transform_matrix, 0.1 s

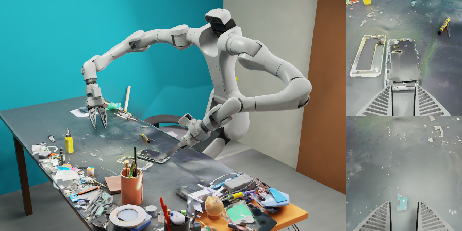R 322 -404 53, 7 49 -87, 99 -12 1, 43. L 176 93 57, 28 -66 -70, -92 -38 0, 36. Base. Camera 1063 1446 830, -52 -78 -34, -83 55 0
right matrix: 0.099 0.993 0.066 0.322 0.861 -0.119 0.495 -0.404 0.499 0.008 -0.867 0.053; gripper: 0.043
left matrix: 0.264 -0.924 0.278 0.176 -0.643 -0.384 -0.663 0.093 0.719 -0.004 -0.695 0.057; gripper: 0.036
base: 0.000 0.000 0.000

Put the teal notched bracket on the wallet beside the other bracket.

right matrix: 0.100 0.992 0.072 0.322 0.859 -0.123 0.498 -0.392 0.503 0.012 -0.864 0.042; gripper: 0.036
left matrix: 0.266 -0.923 0.278 0.176 -0.642 -0.385 -0.663 0.092 0.719 -0.002 -0.695 0.056
